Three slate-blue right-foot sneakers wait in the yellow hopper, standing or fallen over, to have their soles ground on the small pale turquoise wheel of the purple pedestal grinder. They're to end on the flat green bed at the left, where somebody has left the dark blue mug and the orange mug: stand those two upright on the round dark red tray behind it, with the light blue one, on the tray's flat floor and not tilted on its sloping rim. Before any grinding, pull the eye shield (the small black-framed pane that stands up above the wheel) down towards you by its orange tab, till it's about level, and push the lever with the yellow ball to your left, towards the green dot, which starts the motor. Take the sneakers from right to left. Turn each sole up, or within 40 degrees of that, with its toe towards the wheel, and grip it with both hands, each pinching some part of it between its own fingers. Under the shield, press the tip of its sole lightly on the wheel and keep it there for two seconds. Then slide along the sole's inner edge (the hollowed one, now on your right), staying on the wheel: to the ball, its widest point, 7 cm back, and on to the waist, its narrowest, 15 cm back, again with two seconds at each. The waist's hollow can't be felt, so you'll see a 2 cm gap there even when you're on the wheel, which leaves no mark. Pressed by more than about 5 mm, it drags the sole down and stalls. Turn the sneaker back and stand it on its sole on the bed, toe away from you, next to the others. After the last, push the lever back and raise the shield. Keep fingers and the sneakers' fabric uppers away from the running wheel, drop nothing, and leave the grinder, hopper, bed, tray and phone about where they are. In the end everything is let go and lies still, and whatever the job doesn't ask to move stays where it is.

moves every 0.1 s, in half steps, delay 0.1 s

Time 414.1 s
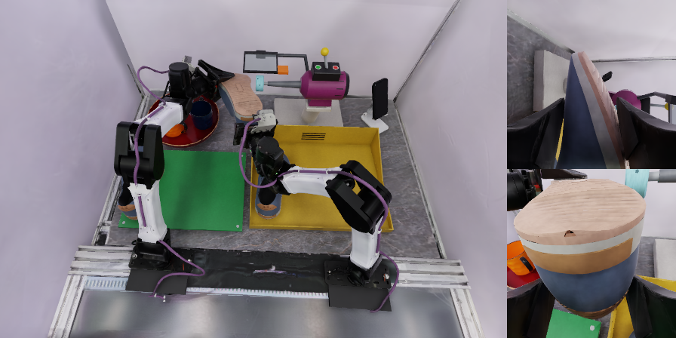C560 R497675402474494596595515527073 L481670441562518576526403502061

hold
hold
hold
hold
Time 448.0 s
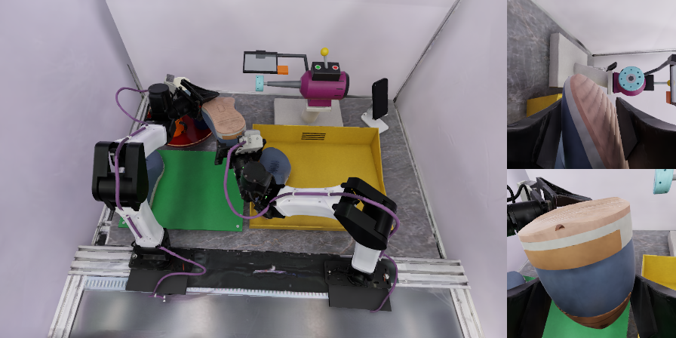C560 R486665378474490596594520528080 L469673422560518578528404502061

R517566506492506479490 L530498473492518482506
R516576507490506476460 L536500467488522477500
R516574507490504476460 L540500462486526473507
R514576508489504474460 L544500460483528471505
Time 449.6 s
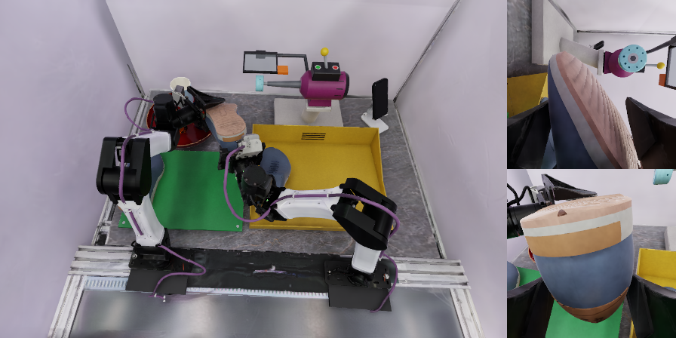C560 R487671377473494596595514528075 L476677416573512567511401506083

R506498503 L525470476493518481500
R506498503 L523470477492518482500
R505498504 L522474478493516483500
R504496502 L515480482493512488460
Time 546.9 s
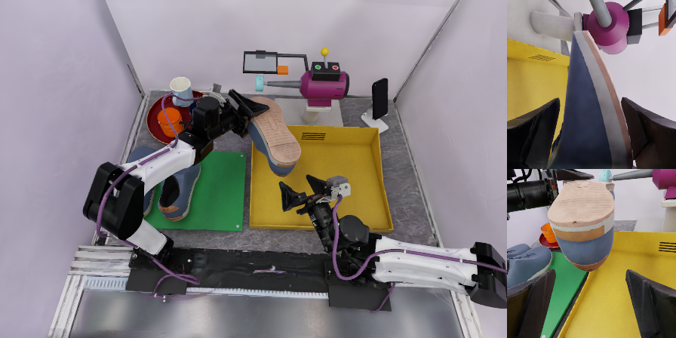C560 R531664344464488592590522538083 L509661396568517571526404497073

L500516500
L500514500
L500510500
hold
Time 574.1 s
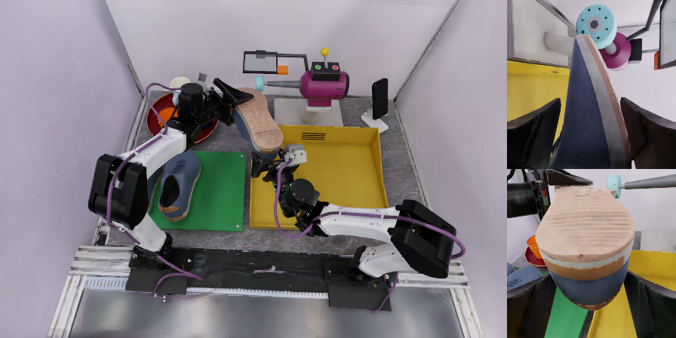C560 R512665368472488595594518530076 L497661407567519572527404500070

hold
hold
hold
hold
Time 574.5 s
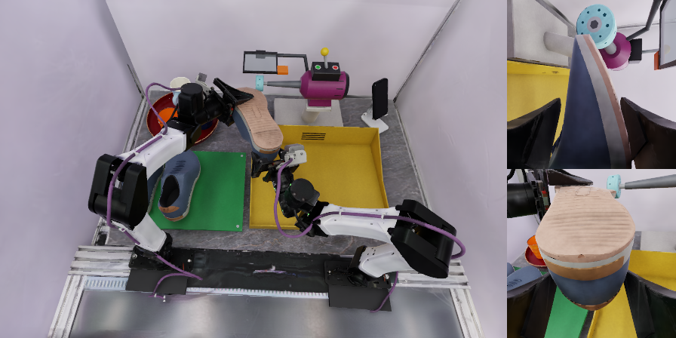C560 R512665368472488595594518530076 L497661407567519572527404500070

hold
hold
hold
hold
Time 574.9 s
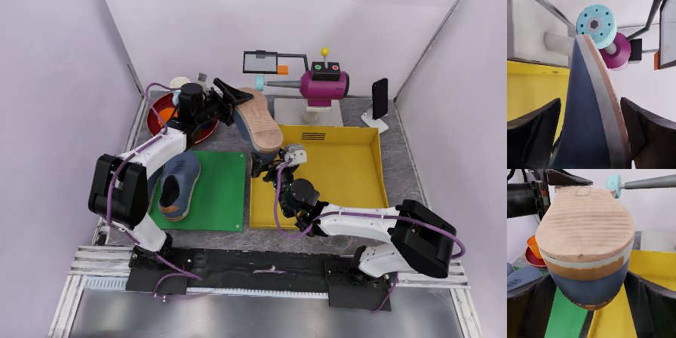C560 R512665368472488595594518530076 L497661407567519572527404500070

hold
hold
hold
hold
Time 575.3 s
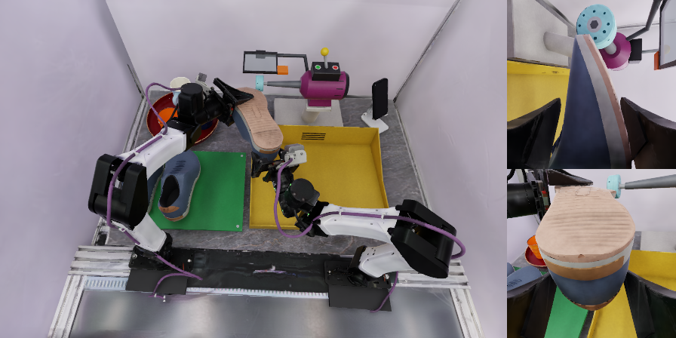C560 R512665368472488595594518530076 L497661407567519572527404500070

hold
hold
hold
hold
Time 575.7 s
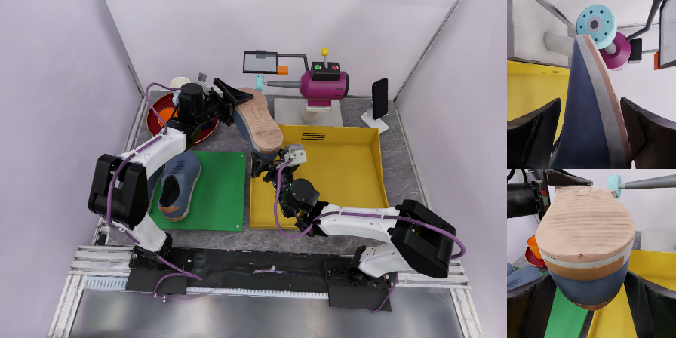C560 R512665368472488595594518530076 L497661407567519572527404500070

hold
hold
hold
hold
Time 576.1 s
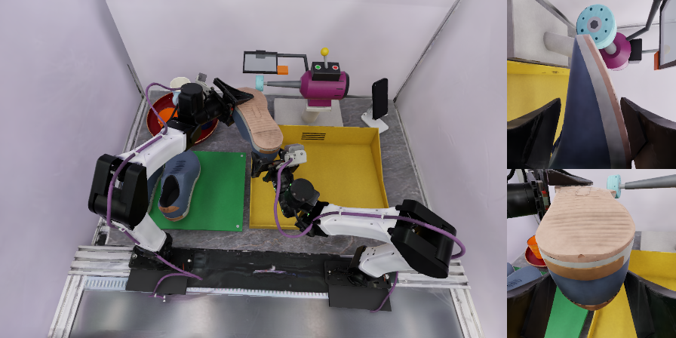C560 R512665368472488595594518530076 L497661407567519572527404500070

hold
R501504502
R501504502
R501504502
R501504502
R501504502
R501504502
R500502500 L503500501
R502498499 L502496499
L502496499
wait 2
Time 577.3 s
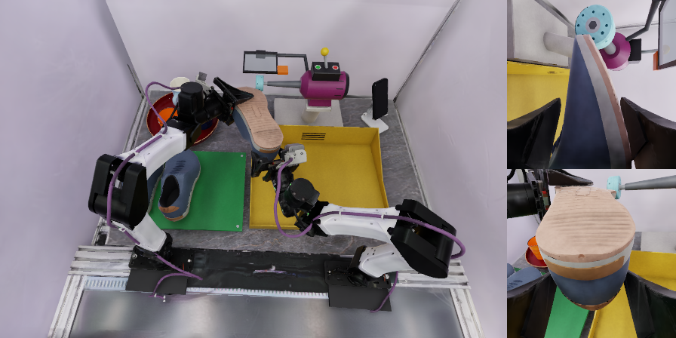C560 R512664368472487595594518530076 L497661407567519572527404500070

hold
hold
hold
L502496499
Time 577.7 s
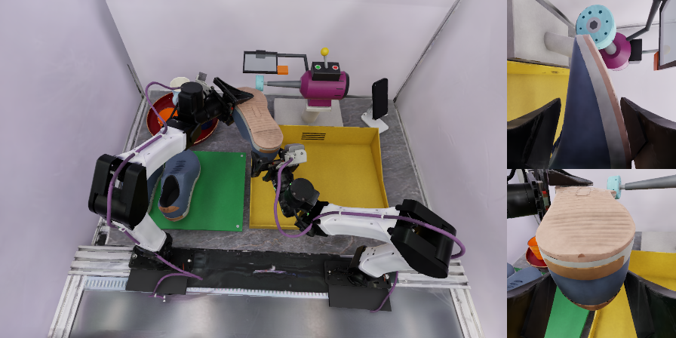C560 R512664368472488595594518530076 L497661407567519571527404500070

L502496499
L502496499
hold
hold
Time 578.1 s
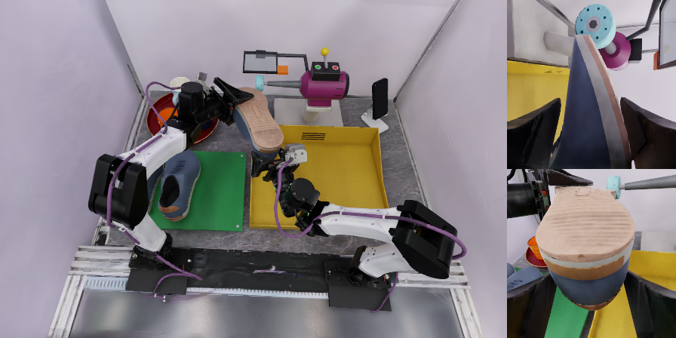C560 R512664368472488595594518530076 L497661407567519571527404500070

hold
hold
hold
hold
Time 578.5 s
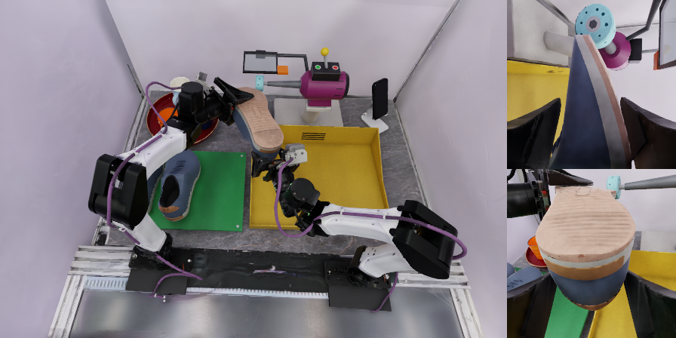C560 R512664368472488595594518530076 L497661407567519571527404500070

hold
hold
hold
hold
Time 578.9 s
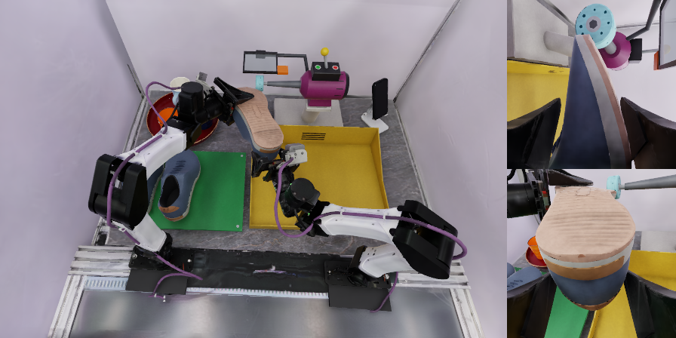C560 R512664368472488595594518530076 L497661407567519571527404500070

hold
hold
hold
hold
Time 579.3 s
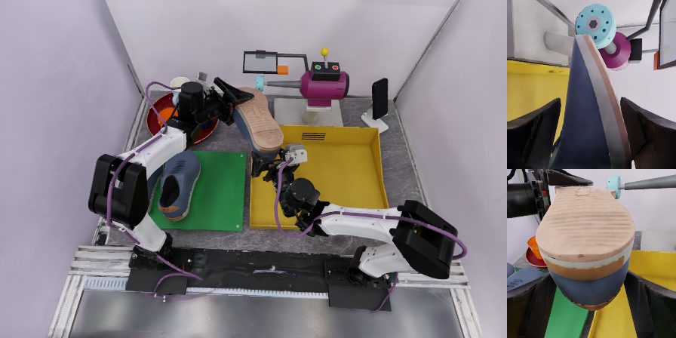C560 R512664368472488595594518530076 L497661407567519571527404500070

hold
hold
hold
hold
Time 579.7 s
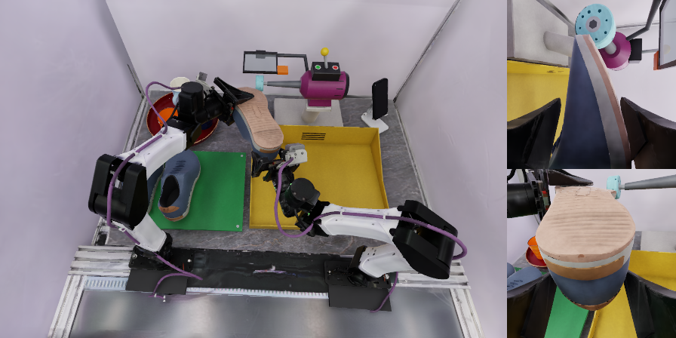C560 R512664368472488595594518530076 L497661407567519571527404500070

hold
hold
hold
hold
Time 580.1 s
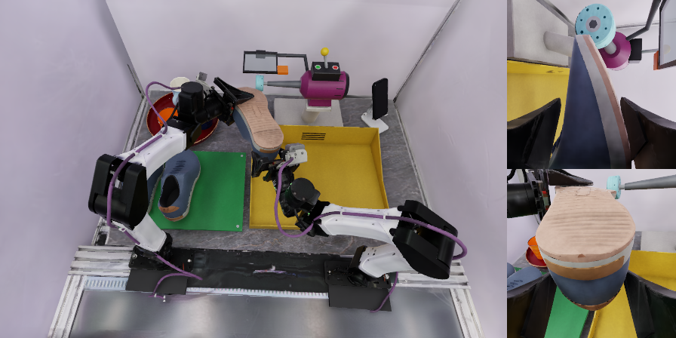C560 R512664368472488595594518530076 L497661407567519571527404500070

hold
hold
hold
R497502502 L497500502
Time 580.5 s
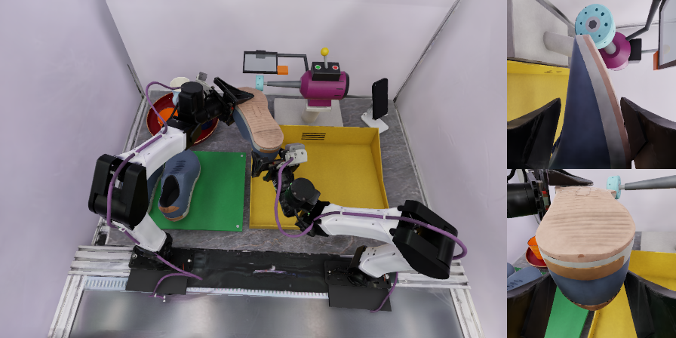C560 R512664368472488595594518530076 L497661407567519571527404500070

R493502504 L493500504
R488502507 L490500506
R485502509 L486502508
R482504513 L484502512
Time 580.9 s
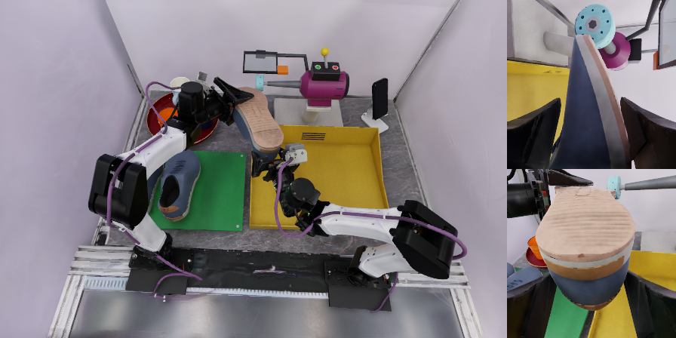C560 R512664368472488595594518530076 L497660407567519571527404500070

R482504513 L484504512
R483506515 L485506514
R485508514 L488508514
R484510516 L489510516
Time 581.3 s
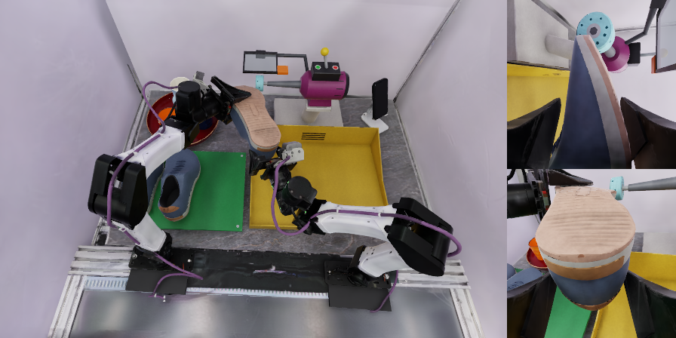C560 R510664369471487595593518531076 L495660409567519572527404500070

R484510516 L489510516
R485510518 L489510516
R487510517 L490508518
R489508513 L492508514
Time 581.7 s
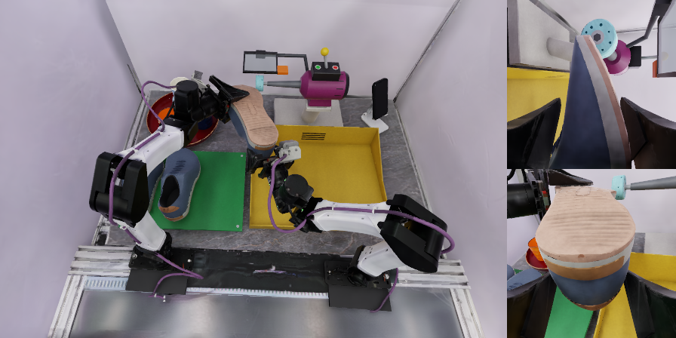C560 R508665371471487595594518530076 L493661410566519572527404500070

R492508510 L496506509
R492504507 L497504506
R494504506 L497502506
R494504506 L497502506
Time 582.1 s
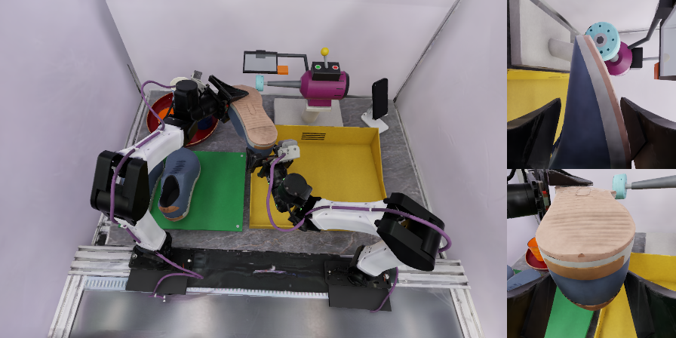C560 R508665372471488595594518530076 L493662411567519572527404500070

R494504506 L499502505
R494504506 L498502504
R497504502
hold
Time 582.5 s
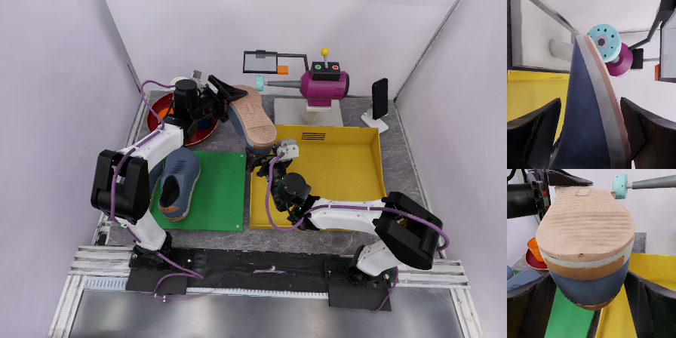C560 R507666372472488595594518530076 L492662412567519572527404501070

hold
hold
hold
hold
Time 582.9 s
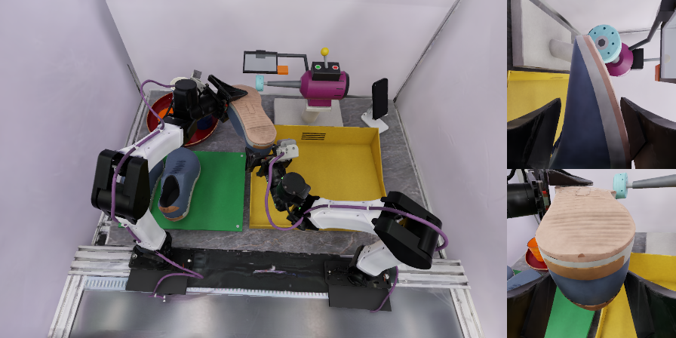C560 R507666372472488595594518530076 L492662412567519572527404500070

hold
hold
hold
hold
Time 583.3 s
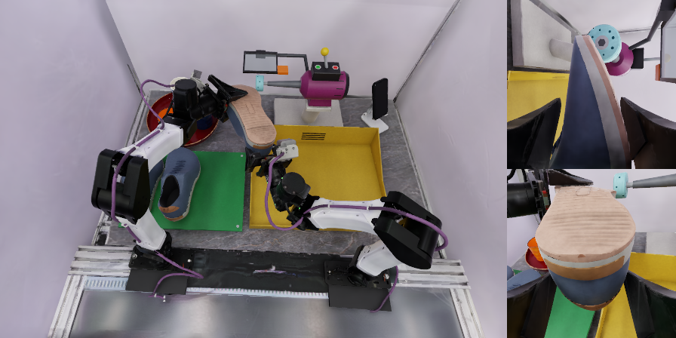C560 R507666372472488595594518530076 L492662412567519572527404500070

hold
hold
hold
hold
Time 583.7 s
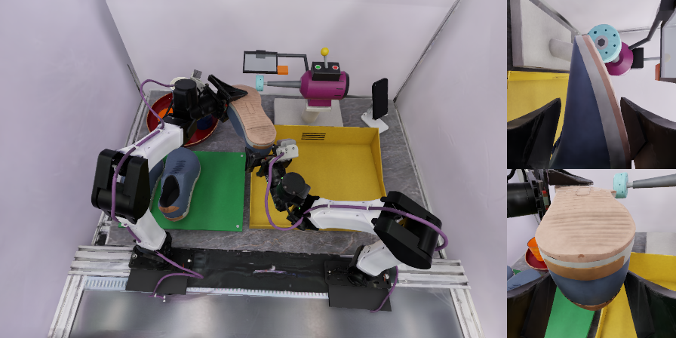C560 R507666372471488595594518530076 L492662412567519571527404500070

hold
hold
hold
hold
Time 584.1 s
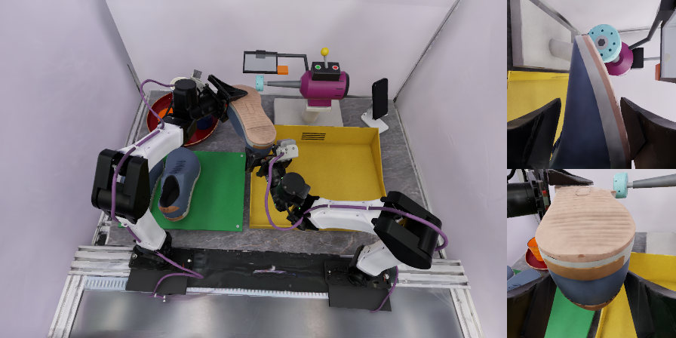C560 R507666372471488595594518530076 L492662412567519571527404500070

hold
hold
hold
hold
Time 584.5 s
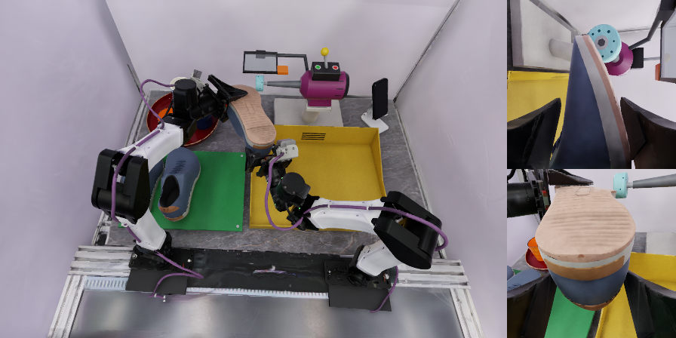C560 R507666372471488595594518530076 L492662412567519571527404500070

hold
hold
hold
hold
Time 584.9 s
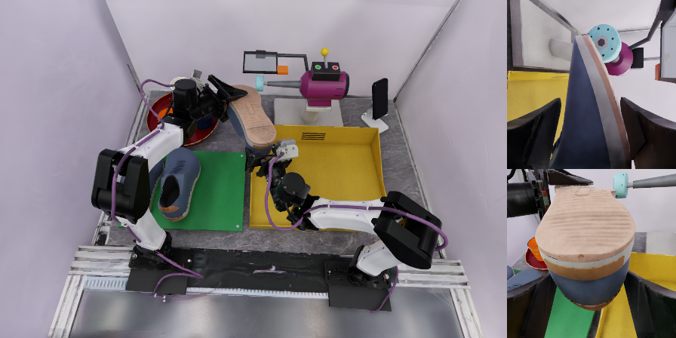C560 R507666372471488595594518530076 L492662412567519571527404500070

hold
hold
hold
hold
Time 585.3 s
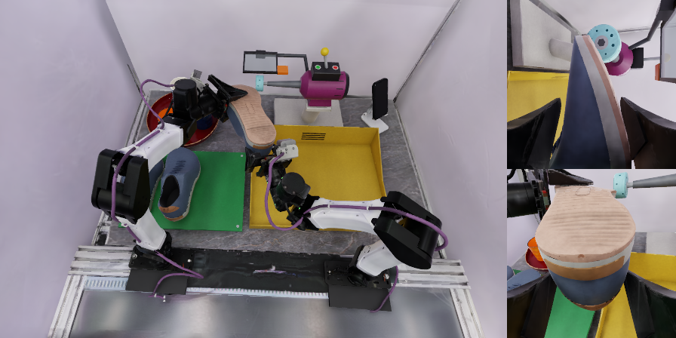C560 R507666372471488595594518530076 L492662412567519571527404500070

R499502505 L499502505
R496504509 L498504508
R495506515 L496506514
R494508517 L494508517
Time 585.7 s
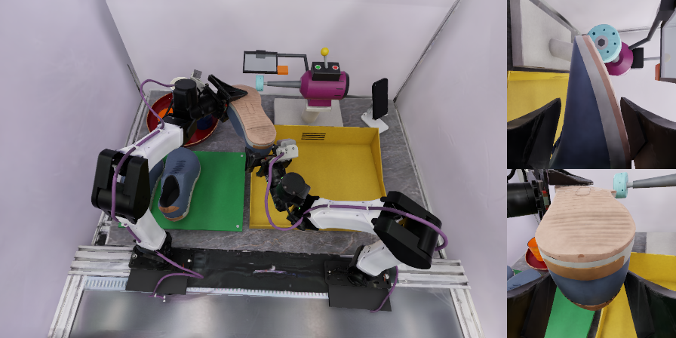C560 R507666372472488595594518530076 L492663412567519571527404500070

R492506521 L493506520
R491504524 L492502521
R491500524 L490498522
R491500524 L490494522
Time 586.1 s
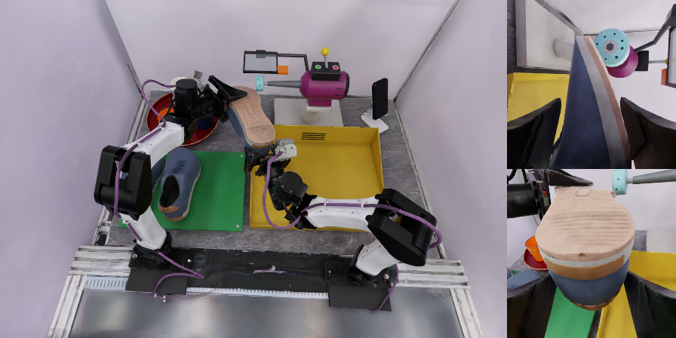C560 R506668374473489596594519529076 L492665414567521571528404502070

R491500524 L492492521
R491500524 L492492521507500500490
R491500524 L492492521507500500490
R491500524 L491492519507502500490
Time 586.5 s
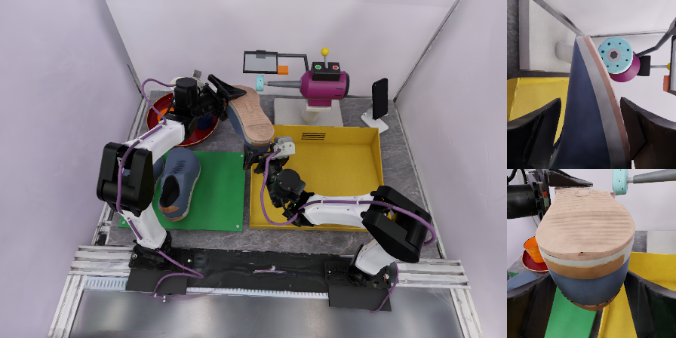C560 R506669376473489596594519529076 L491666416567521571528404503070

R491500524 L491492519507502500490
R491500524 L491492519507502500490
R492500518 L493490516507502500490
R495498515 L494488510509502499490
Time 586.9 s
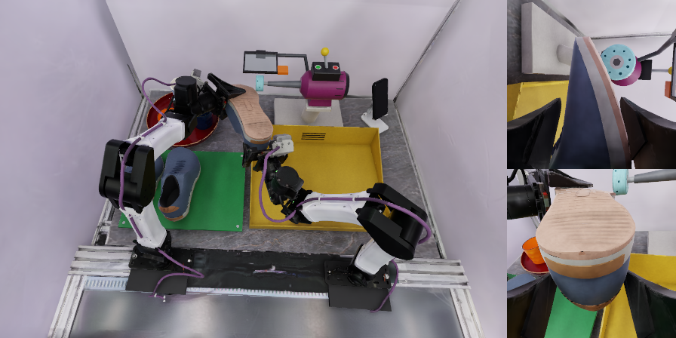C560 R505670379473489596594520529076 L491667419567522571528404504070

R494498510 L494486506509502499490
R496496509 L496486505509502499490
R496498509 L496486505507502500490
R496498509 L496486505507502500490
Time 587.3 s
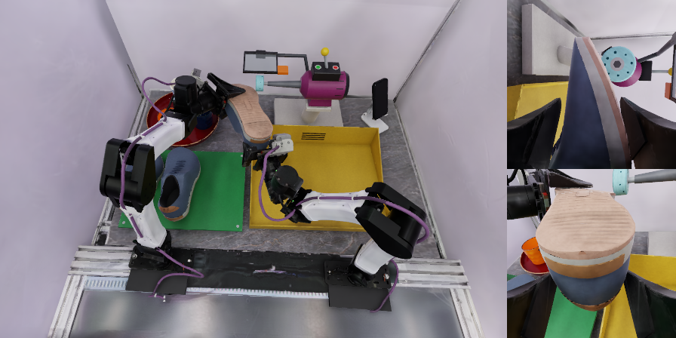C560 R505670379473488596594519529076 L490667419567522571527404503069

R495498508 L498486504507502500490
R496498505 L499488503507502500490
L502492499
L503496498
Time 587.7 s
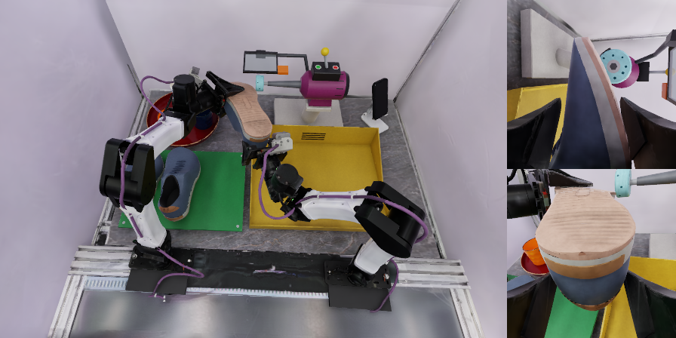C560 R505669380472488595594519530076 L490666420567520572527404501070

hold
hold
L503502498
L503502498
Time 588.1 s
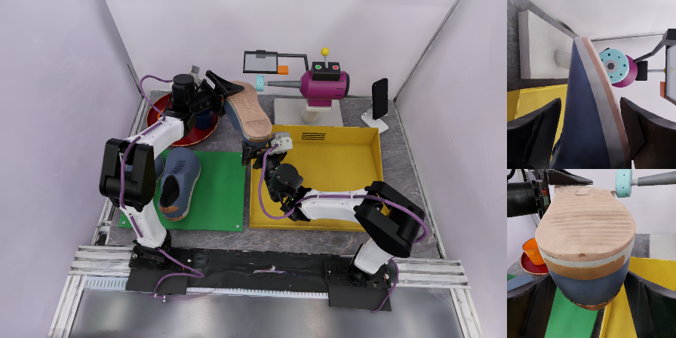C560 R504669380472488595594518530076 L490665420567519572527404499069

L503504498
L502504499
L502504499
L502504499
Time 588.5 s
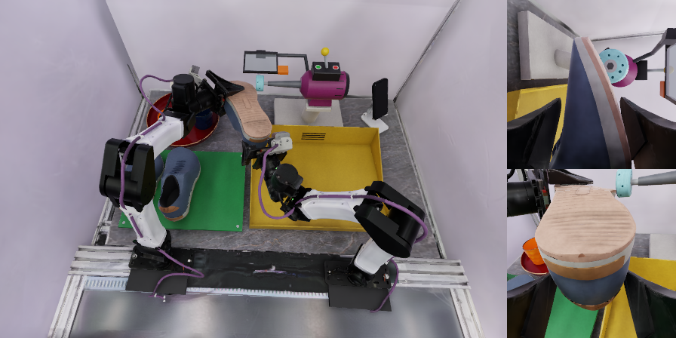C560 R504669380471488595593518530076 L490665420567518572528404499069

L502504499
L502504499
L502504499
L502504499
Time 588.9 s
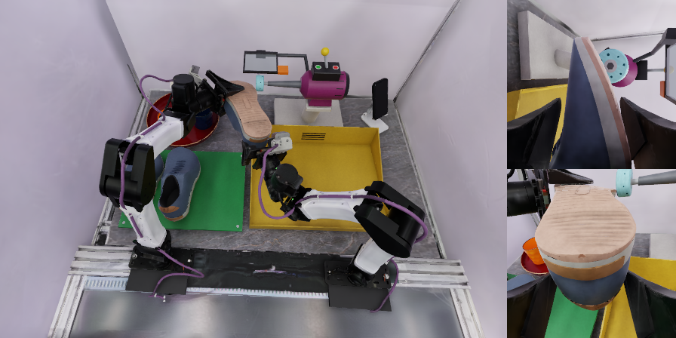C560 R504669380471488595593518530076 L490665420567518572528404499069

L502504499
L502504499
L502504499
L502504499
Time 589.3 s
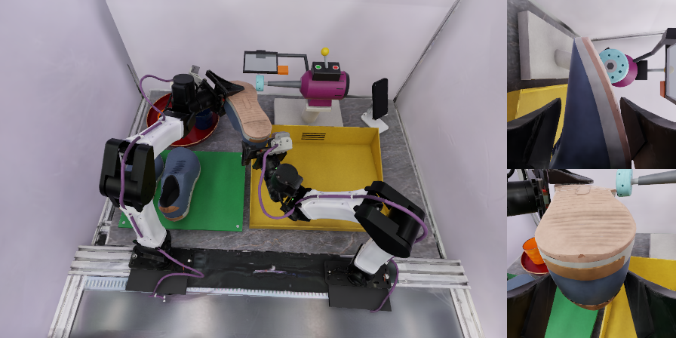C560 R504669380471488595593518531076 L490665420567518572528404499069

hold
hold
hold
hold
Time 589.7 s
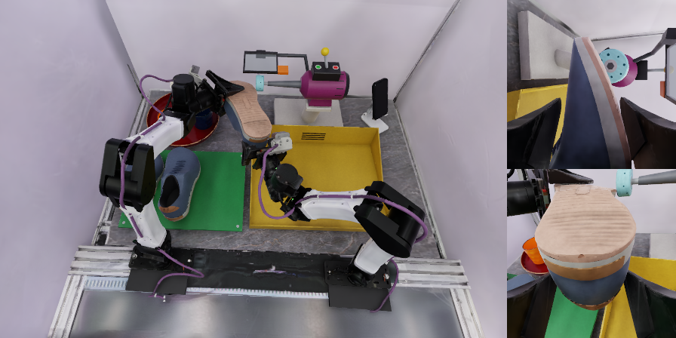C560 R504669380471488595593518531076 L490665420567518572528404499069

hold
hold
hold
hold
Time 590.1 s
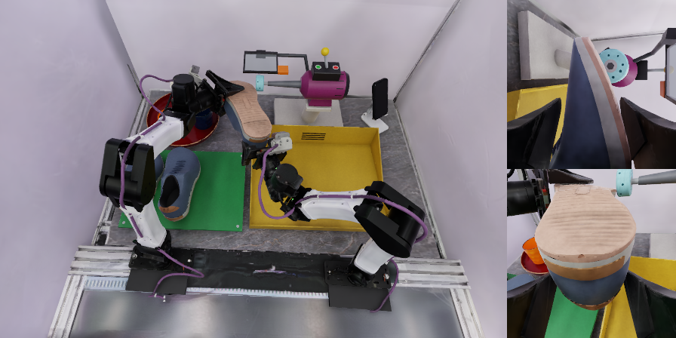C560 R504669380471488595593518530076 L490665420567518572528404499069

hold
hold
hold
hold
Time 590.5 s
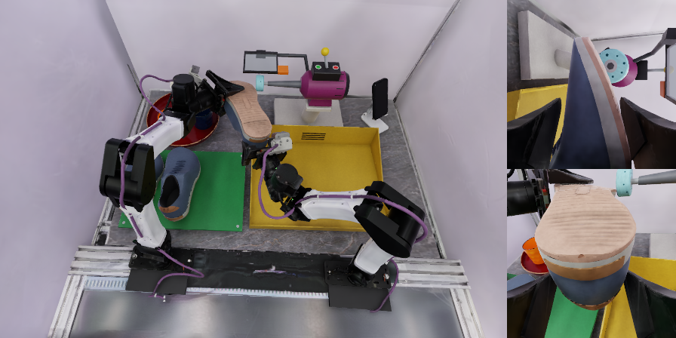C560 R504669380471488595593518530076 L490665420567518572528404499069

hold
hold
hold
hold
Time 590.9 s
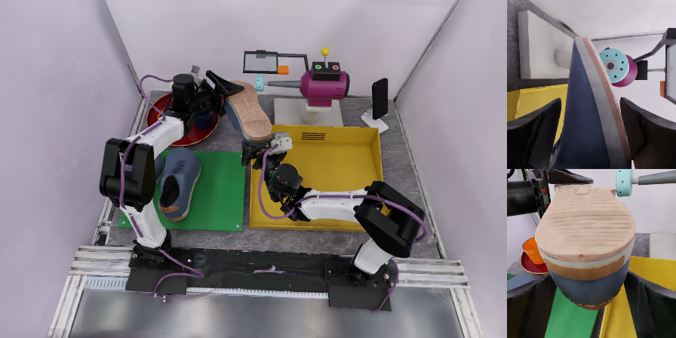C560 R504669380471488595594518530076 L490665420567519572528404499069

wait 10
R500502504 L499502503
R499502510 L498504508
R498504515 L498506513
R495506519 L496506516
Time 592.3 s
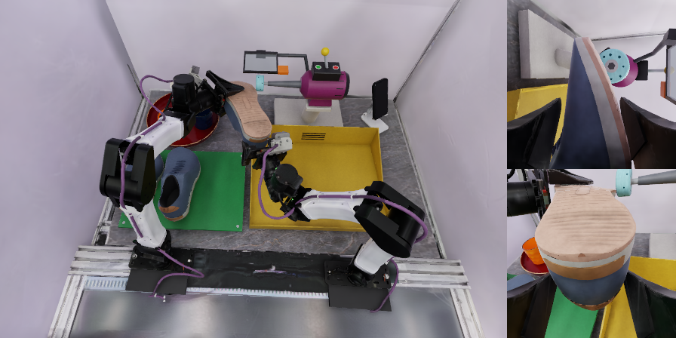C560 R504670380472488595594518530076 L490666420567519571527404500069

R494504522 L493504520
R493500523 L492496521
R491496524 L491490519
R491496524 L491488519507500500490
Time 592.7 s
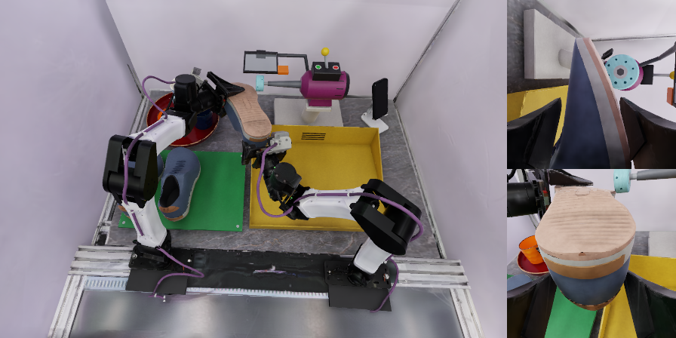C560 R504672382473489596594519529076 L490669422567521571527404503069

R489494525 L489484521507500500490
R489492525 L488484519509502499490
R489492525 L488482519509502499490
R488492523504496500490 L485480518509502499490
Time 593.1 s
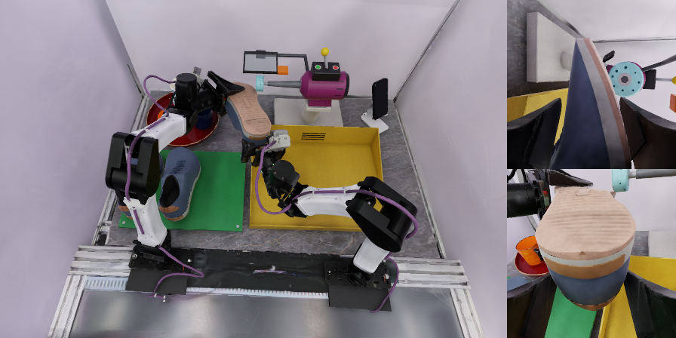C560 R504673384473490596594519528076 L490670425567522571527404504069

R486490524504496500490 L485478518510502501490
R486490524504496500490 L485478518510502501490
R486490524504494500490 L485478518510502501490
R486490524504494500490 L485476518512502500490
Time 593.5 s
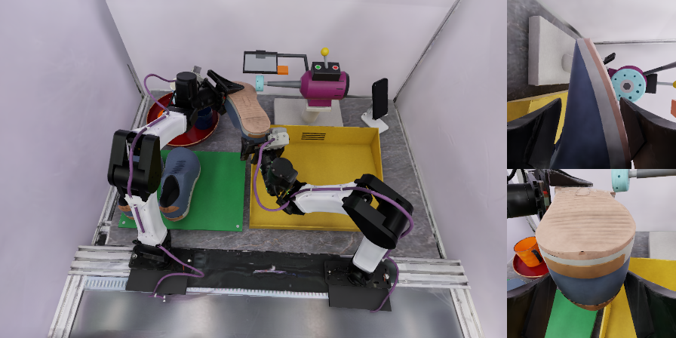C560 R504673387474490596594519528075 L489671427567523571527404505069

R488492523504494500490 L487478517512502500490
R488492523504496500490 L487480517512504500490
R490492518 L488478512510504501490
R489490513 L491478508510504501490
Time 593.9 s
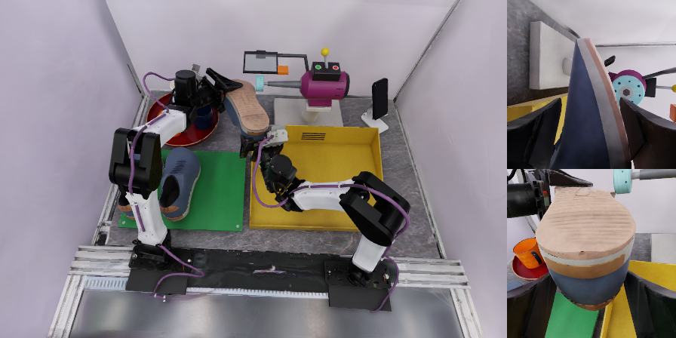C560 R503673389473490596594519529075 L488671430566522572527404505069

R492490510 L492478502510504501490
R492490507 L492478502510504501490
R492490507 L494478501510504501490
R492490507 L494480501510504501490
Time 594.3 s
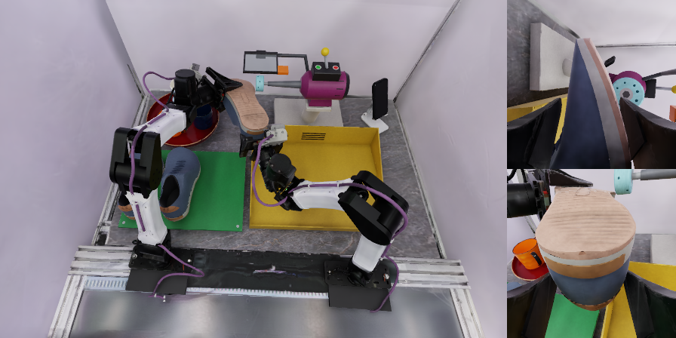C560 R503673390473489596594519529075 L488671430566522572527404505069

R494492506 L494480501509504499490
R496492505 L497482499509504499490
R497496502 L498486497507504500490
R498496501 L500488496507504500490
